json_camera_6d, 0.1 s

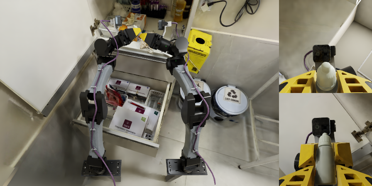R 13 -268 704, -92 -37 -9, 3 -31 95, 22. L -6 -290 697, 89 -41 -19, -5 33 -94, 21. Camera 590, -2 -56 -83
{"right": {"position": [0.013, -0.268, 0.704], "rotation": [0.383, -0.874, -0.298, 0.035, -0.309, 0.950], "gripper": 0.022}, "left": {"position": [-0.006, -0.290, 0.697], "rotation": [-0.449, -0.850, -0.275, -0.049, 0.331, -0.942], "gripper": 0.021}}

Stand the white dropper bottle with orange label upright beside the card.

{"right": {"position": [0.014, -0.268, 0.702], "rotation": [0.380, -0.874, -0.303, 0.031, -0.315, 0.949], "gripper": 0.000}, "left": {"position": [-0.006, -0.291, 0.695], "rotation": [-0.450, -0.852, -0.268, -0.050, 0.324, -0.945], "gripper": 0.000}}
